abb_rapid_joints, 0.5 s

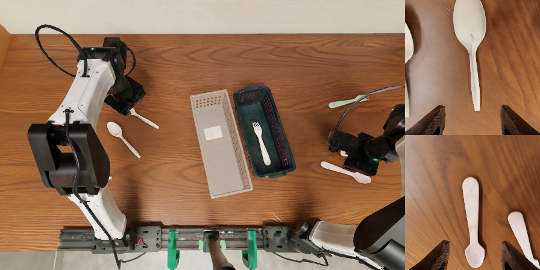R joints -34 89 63 -63 -1 -99, 222 -402 98, 1 0 -100, 90 -44 1, 42. L joints -1 115 99 -70 1 -53, 396 250 94, 1 -2 -100, 81 -59 2, 45. Camera 64 32 786, 33 0 -95, 0 -100 0
T_ROB_R: MoveAbsJ [-33.8,88.7,63.2,-62.5,-0.9,-98.7], vmax, fine, tool0;
T_ROB_R: g_MoveTo 42.0;
T_ROB_L: MoveAbsJ [-1.2,115.3,98.7,-69.6,1.3,-53.2], vmax, fine, tool0;
T_ROB_L: g_MoveTo 45.1;

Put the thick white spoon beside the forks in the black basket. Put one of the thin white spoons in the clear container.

T_ROB_R: MoveAbsJ [-38.2,92.0,63.2,-60.8,0.0,-107.5], vmax, fine, tool0;
T_ROB_R: g_MoveTo 42.7;
T_ROB_L: MoveAbsJ [0.6,119.9,102.5,-70.2,0.7,-53.9], vmax, fine, tool0;
T_ROB_L: g_MoveTo 45.7;
